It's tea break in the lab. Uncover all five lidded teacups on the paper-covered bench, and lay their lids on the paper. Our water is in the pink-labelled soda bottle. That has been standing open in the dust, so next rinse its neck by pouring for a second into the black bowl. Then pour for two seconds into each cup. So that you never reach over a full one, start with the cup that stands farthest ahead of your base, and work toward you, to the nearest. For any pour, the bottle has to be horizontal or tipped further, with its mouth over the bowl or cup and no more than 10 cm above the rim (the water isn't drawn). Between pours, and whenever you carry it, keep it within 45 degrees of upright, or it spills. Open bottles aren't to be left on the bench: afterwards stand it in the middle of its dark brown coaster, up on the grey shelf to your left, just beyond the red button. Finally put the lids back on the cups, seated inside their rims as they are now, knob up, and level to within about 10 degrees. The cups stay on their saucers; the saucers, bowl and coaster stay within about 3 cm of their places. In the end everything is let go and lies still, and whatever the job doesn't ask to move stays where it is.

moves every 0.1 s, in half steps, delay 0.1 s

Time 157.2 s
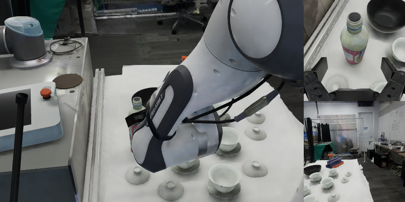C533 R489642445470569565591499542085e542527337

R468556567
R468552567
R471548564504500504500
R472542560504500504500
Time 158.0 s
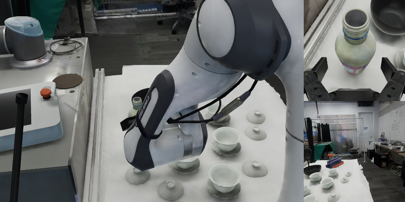C533 R484653454470571564591500542085e536535351

R485520535506500503500
R485520535506500503500
R485522535506500503500
R486520534506500503500
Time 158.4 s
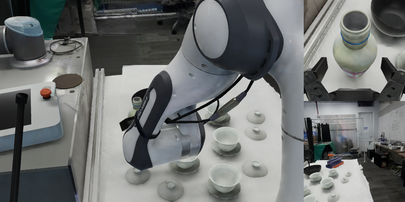C533 R483654456470571564591500542085e536536353

R487518530506500503500
R489514525506500503500
R489510523506500503500
R490508521506500503500
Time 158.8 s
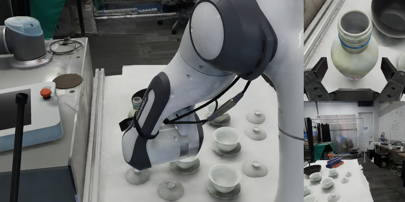C533 R483656458470570564591500542085e535538355

R492508520506500503500
R492508517
R494508511
R496504507
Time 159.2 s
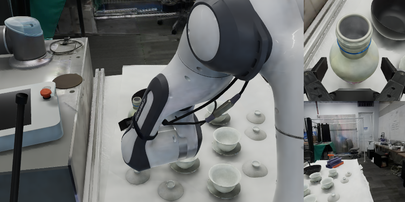C533 R482657460470569566591500542085e534539357

R497500503
hold
R500496497
R500496497
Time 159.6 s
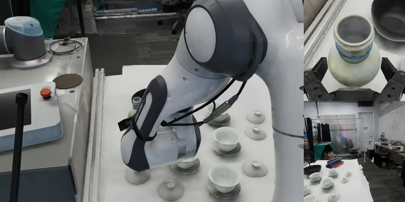C533 R482657461469568566591500542085e534540358

R501496496
R501496496
R499496493499500501460
R499496490499500501460
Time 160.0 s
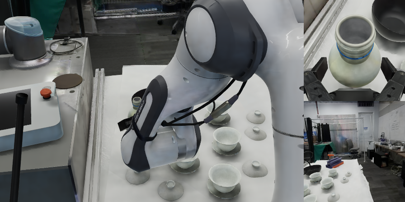C533 R481657461469568566590500543083e534540358

R499496490499500501460
R500496492499502501460
R500496492499502501460
R500496492499502501460
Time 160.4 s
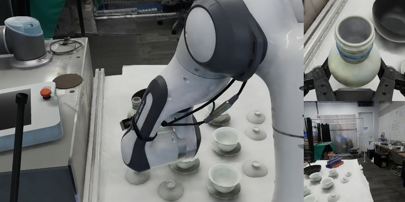C533 R481657461469568566590499543067e534540358

R500496492499502501460
R503496492
R503496492
R504496493
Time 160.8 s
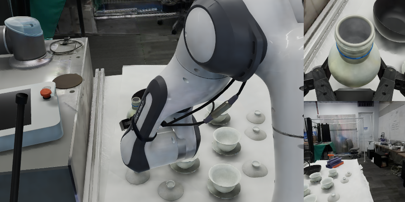C533 R481657461469568566590500543067e533540358

R503496494
R501496496
hold
hold
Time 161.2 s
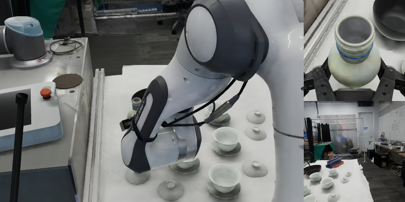C533 R481657460469568566590500543067e534540358

hold
hold
hold
hold
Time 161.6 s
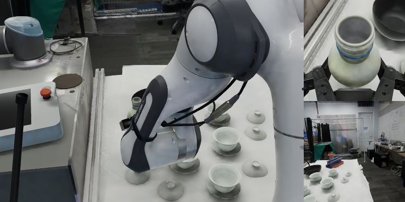C533 R481656460469568566591501542067e534539357

R500488500
R500472500
R506442506494500497490
R513416510487502496490
R524404524475504489490
R536402541465508485490
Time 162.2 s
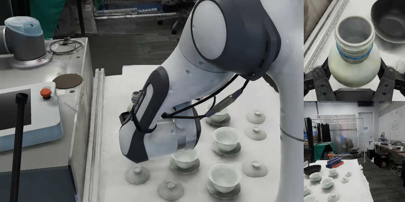C533 R482650460470571564591501541067e535536352

R536416555459508482490
R530434566456510485490
R517456579459518496490
R512474593463526503490
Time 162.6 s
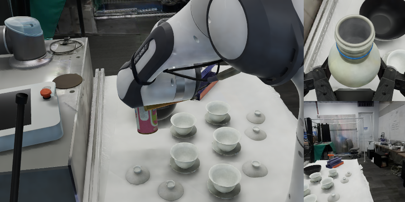C533 R488636465478585548593504536067e538530342

R500484602470532513490
R491490609477536520490
R486498619483536526490
R486502625487538530490
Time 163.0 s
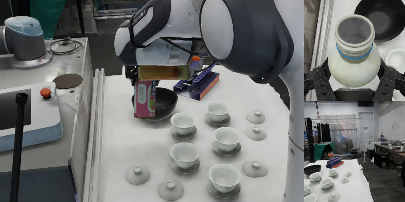C533 R488629475477590538597517520067e537532346

R486510625486534534490
R486518622483532534490
R485528598475524534490
R485534578468516533490
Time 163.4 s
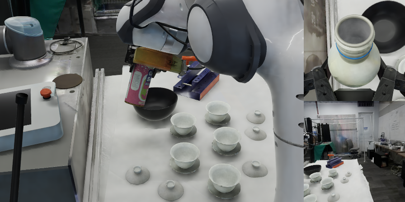C533 R485627487467587536594535502067e535537355

R483540551462508533490
R483540534461506534490
R486542523461504534490
R486544517459502533490
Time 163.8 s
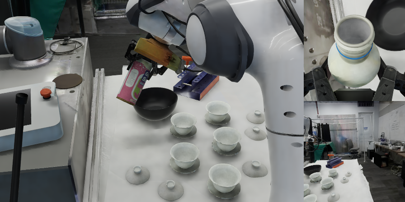C533 R482630490453586521586550490067e536544363

R490544516458502534490
R492546517458502534490
R494546520458504534490
R497546520458504534490
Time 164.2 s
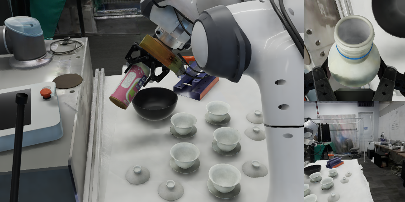C533 R479634487439579504577560479067e539550371

R499546521456504536490
R502546524456504536490
R506538528468504524490
R510538530469504523490
